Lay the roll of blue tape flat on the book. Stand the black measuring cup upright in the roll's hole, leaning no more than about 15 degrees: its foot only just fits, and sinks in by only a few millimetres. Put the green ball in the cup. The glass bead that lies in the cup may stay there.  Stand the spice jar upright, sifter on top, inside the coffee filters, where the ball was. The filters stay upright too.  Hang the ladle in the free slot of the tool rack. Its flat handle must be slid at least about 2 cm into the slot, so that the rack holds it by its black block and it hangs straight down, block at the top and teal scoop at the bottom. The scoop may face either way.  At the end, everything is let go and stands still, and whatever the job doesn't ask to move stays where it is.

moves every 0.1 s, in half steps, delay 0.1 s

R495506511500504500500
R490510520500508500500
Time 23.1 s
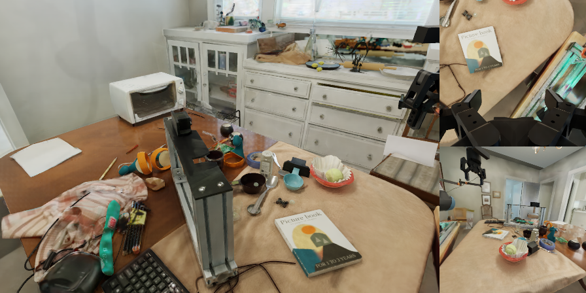C531 R599555351500600502600500504085

R478524547500520500495
R466536571500530500495
R448556607500546500488
R434570633498558499488
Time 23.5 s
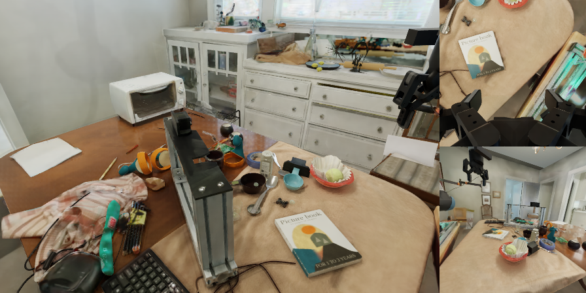C531 R597558356500600502600500497084

R422584658498570499484
R415592673497576501487
R411598683499580502484
R409602686499582502487
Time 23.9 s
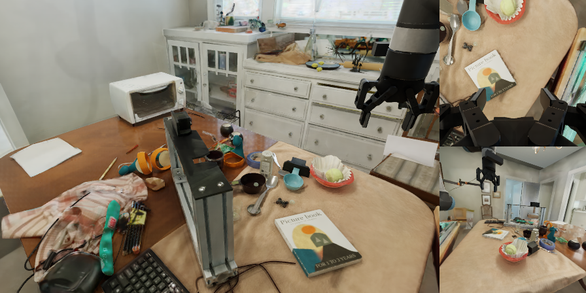C531 R588566374501600502595500470071

R407604689499582502484
R407604689500582500487
R407604689498582499483
R405604688498582499486
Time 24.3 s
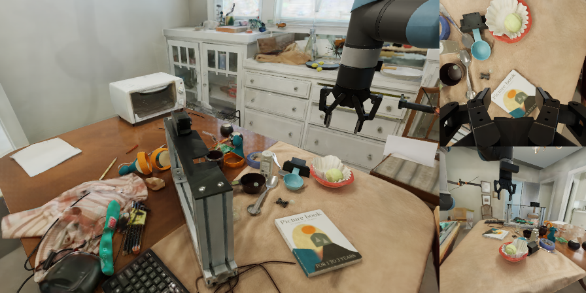C531 R577578397501600502580500440059

R405604688497582501484
R405604688499582502487
R407606689499582502487
R407606689499582502491
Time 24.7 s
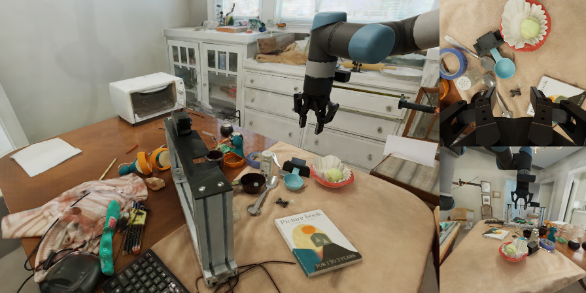C531 R566590420501600501555500416045

R407606689500584500492
R405606688500584500495
R408604685500582500500
R410604682499580502500
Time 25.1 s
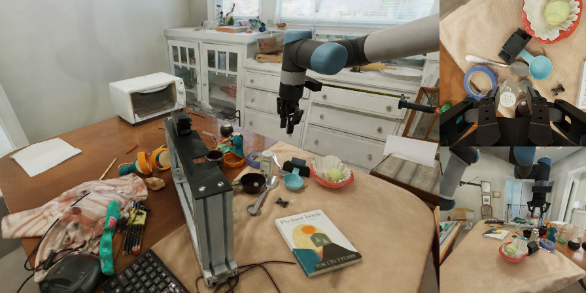C531 R554601443500600501523501403037

R419596662499572502500
R428586644497564501500
R444570611497550501500
R456554583498538499500
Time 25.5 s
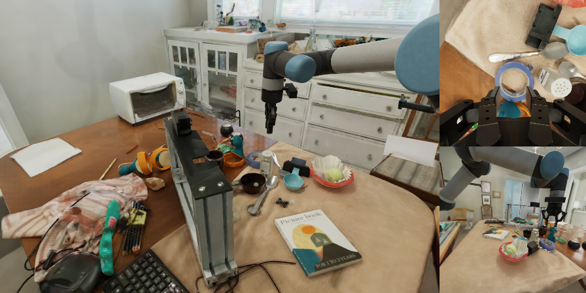C531 R544612464500600501492501400036

R471538550498524499500
R483526527498514499500
R491518511498508499500
R495512504
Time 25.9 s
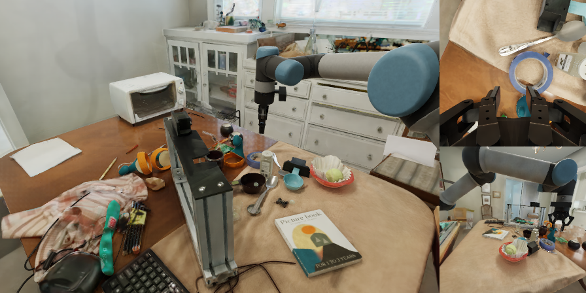C531 R540616472500600501479501402036

R498510499
R499508497
R499506497
hold
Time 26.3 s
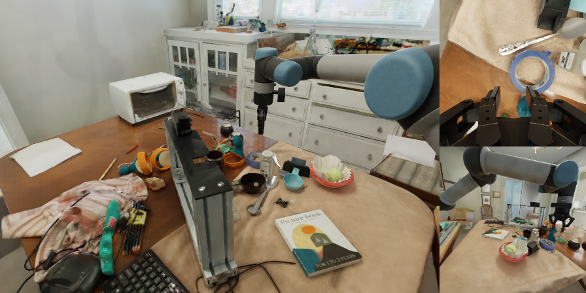C531 R540618473500600500478500402036

hold
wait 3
R503512499
R503524499
R506556499
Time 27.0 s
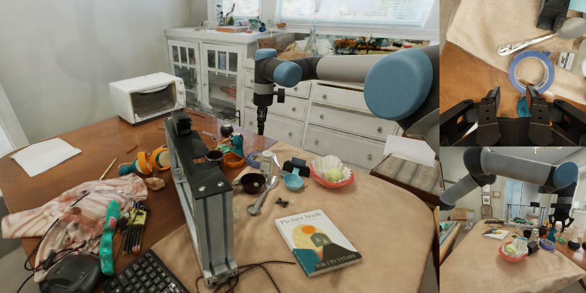C531 R540618472501600500478500402036

R506582499
R506606499
R504622500
R504620500
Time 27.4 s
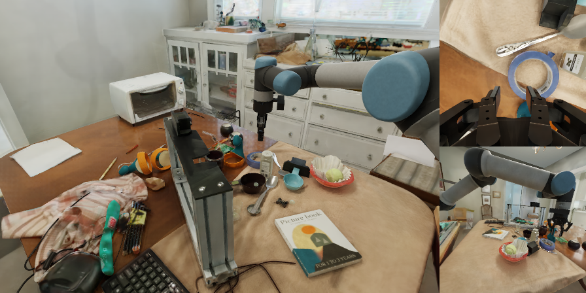C531 R540627472501600500478500402036

R504612500
R504590500
R504570500
R505550503
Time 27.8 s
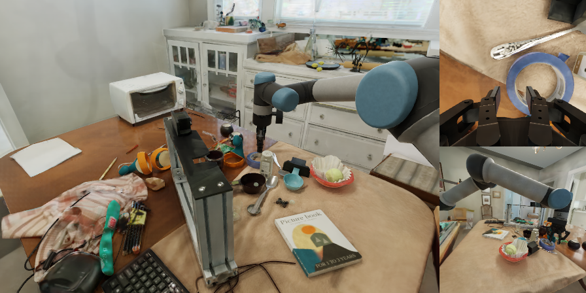C531 R540640472501600500478500402036

R505536503
R505526503
R503518502
R503512502
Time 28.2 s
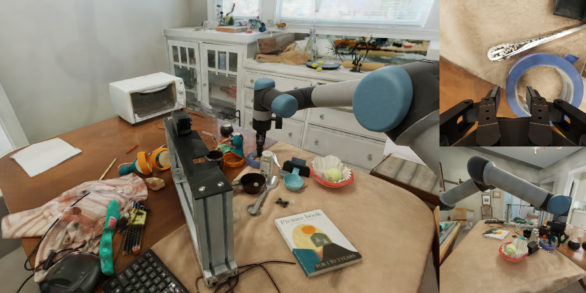C531 R540644472501600500478500402036

R503508502
R504506500500500500464
R503504502500500500464
R503504502500500500464
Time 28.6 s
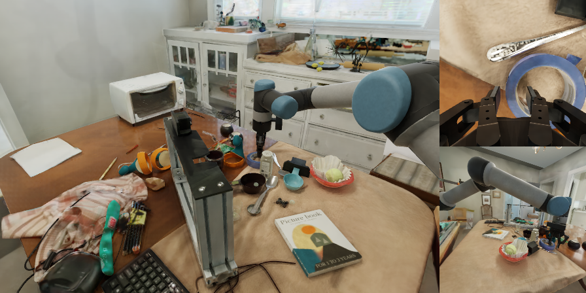C531 R540645472501600500478500402036

hold
R502500501500500500472
R500500500500500500482
R500500500500500500482
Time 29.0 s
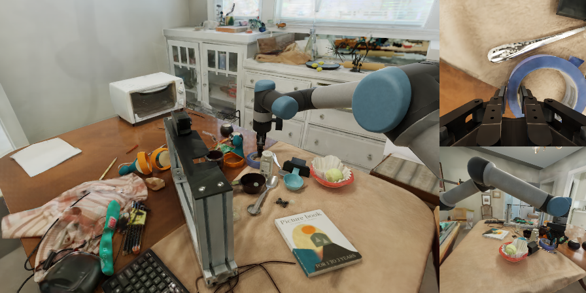C531 R541646472501600500478500402019

R500490500500500500482
R500480500
R500454500
R500428500
R499390502
R499358502
R498332503
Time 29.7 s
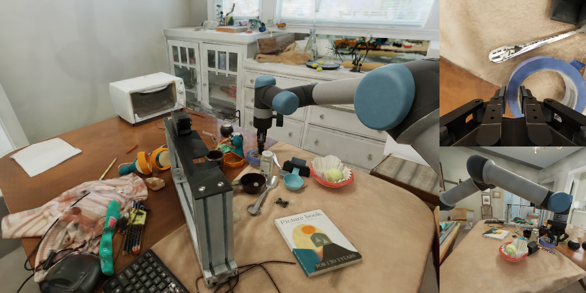C531 R541640472501600499478499402018

R496314502
R500316493
R502322482503498502490
R508352453503494502490
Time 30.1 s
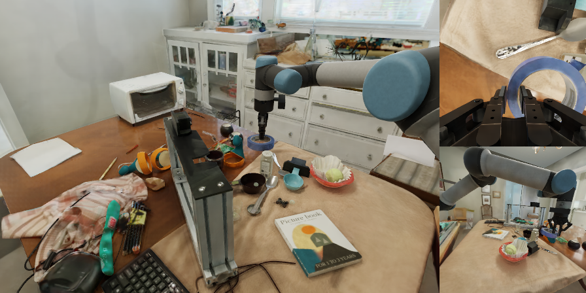C531 R541622472501600499478499402018

R513382426502490501490
R520428383502486501490
R528466348502482501490
R534500319502478501490
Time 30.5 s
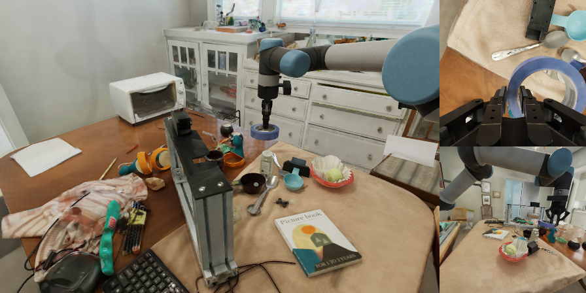C531 R543609464501600499481500402018

R537522298502474501490
R539534287502474501490
R541542281502472501490
R543546277502472501490
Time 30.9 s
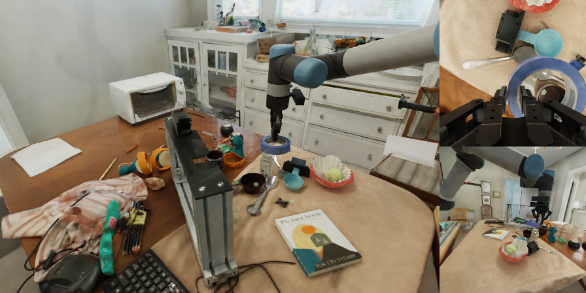C531 R548611441501600499491499400018

R543548277502472501490
R544550276502472501490
R543550277502472501490
R543550280502472501490
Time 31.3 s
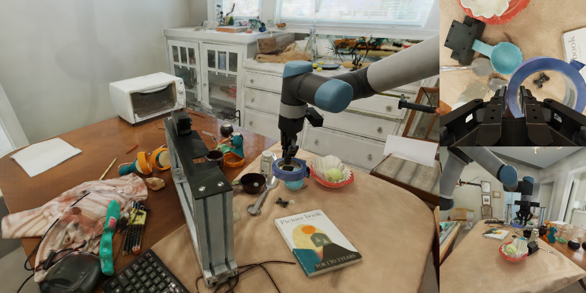C531 R553618415501600499502499400018

R543550285502472501490
R539544306502476501490
R534538326502478501490
R526528366502484501490
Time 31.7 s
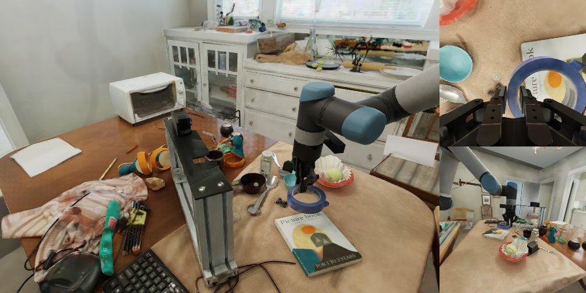C531 R559625389501600499513499401018

R519518397502486501490
R510510434502492501490
R505502461502494501490
R501498479
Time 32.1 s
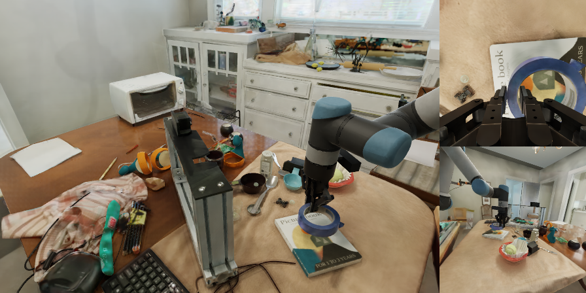C531 R562629376501600499519499402018

R499494490
R498492496
R497492498
R497492498
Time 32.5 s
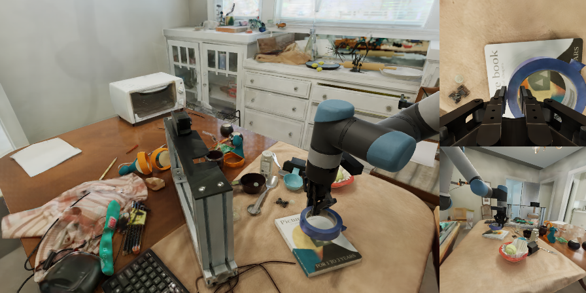C531 R562629374501600500520499402018

R496494500
R497496501
hold
hold
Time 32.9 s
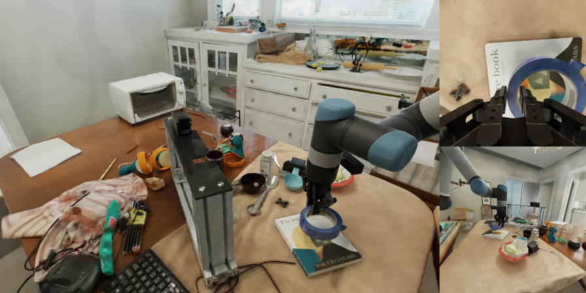C531 R562628374500600500520500402018

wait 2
R500512500
R500526500499500502490
R500550500498500503490
R500572500
R501576498496500502490
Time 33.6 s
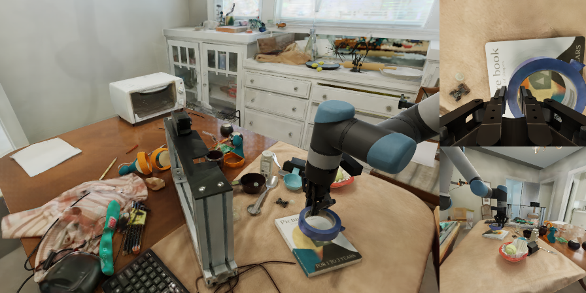C531 R561631374500600500520501402018

R503574499
R504558498
R504542498
R504528498
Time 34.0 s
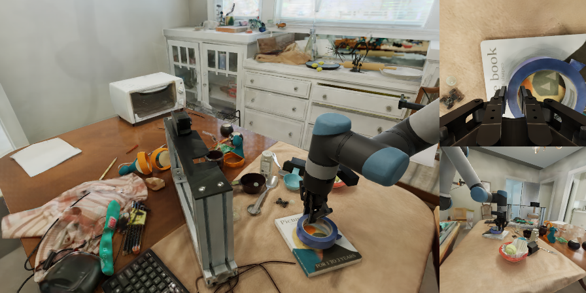C531 R561638374499600500521500402018

R502518497
R502512497
R502510497
R504508498
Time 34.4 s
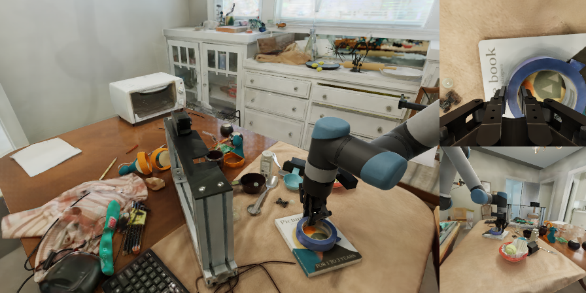C531 R561640374499600499521500402018

R504504498
hold
hold
hold
R501500498500500500522
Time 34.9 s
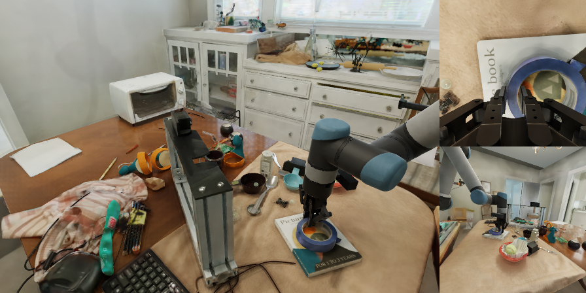C531 R561641374499600499520499402018

R501500498500500500522
R501500498500500500522
R501498498500500500522
R501498498498500499521
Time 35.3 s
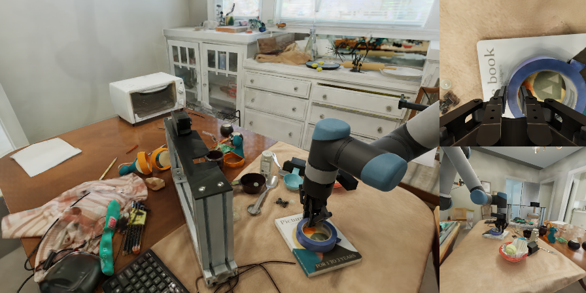C531 R561641374498600499520499402027

R500498500500500500506
hold
hold
hold
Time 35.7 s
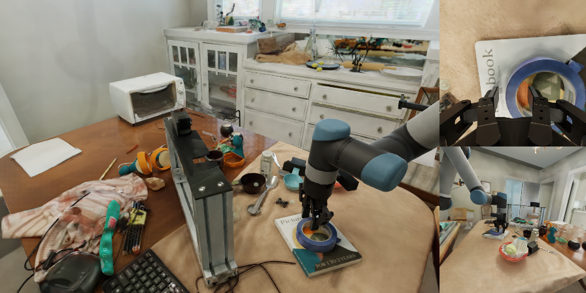C531 R561641374499600499520499402040

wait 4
R499488502
R499480502
R499456502
R499436502
R484416514
R468404525
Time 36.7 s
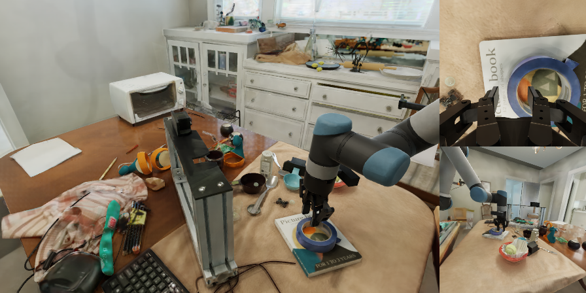C531 R561637374498600499520500402040

R440408548
R414418567
R382440592501500498506
R358458610501500498506
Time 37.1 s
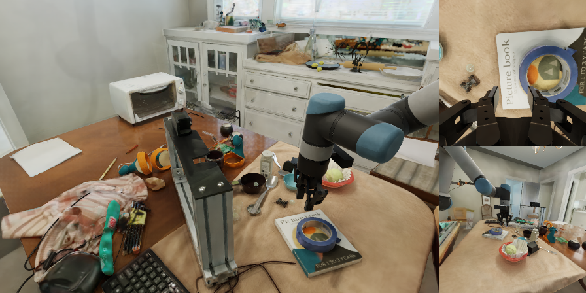C531 R555626380498600499520500402040

R339476624499500497508
R330488632499500497508
R327494633499500497507
R327498633
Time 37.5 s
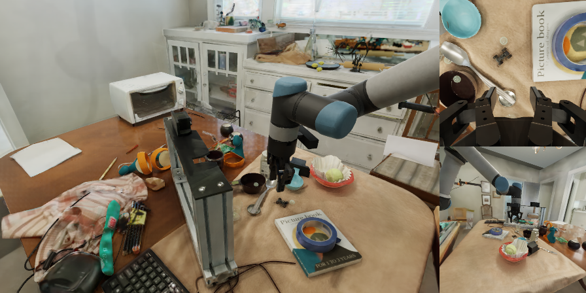C531 R537621394499600500520500402047

R342502619
R360504606499502497500
R391506581
R418506560
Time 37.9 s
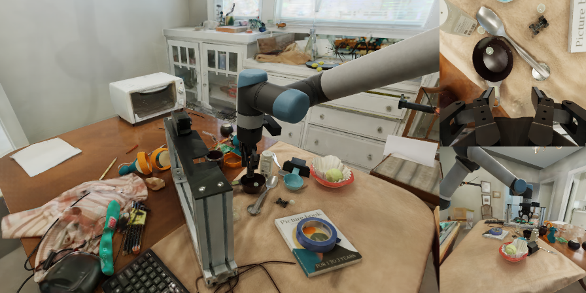C531 R518620410499600500520501402050

R446508538
R469510521
R483510508
R492510502
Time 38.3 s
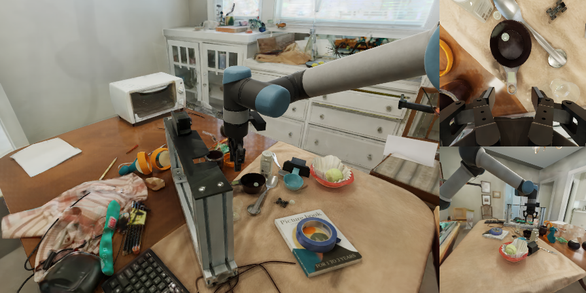C531 R510619416499600500520501402050

R497510498
R498510496
R499510494
R500508496
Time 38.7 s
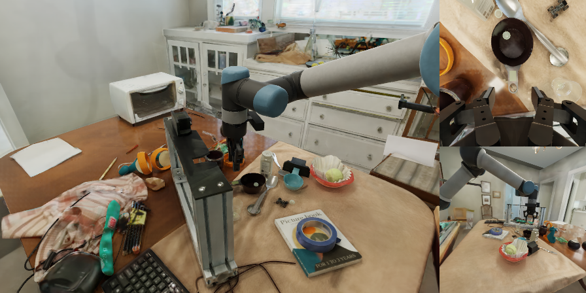C531 R509620416500600500520500402050

R499506497
hold
hold
hold
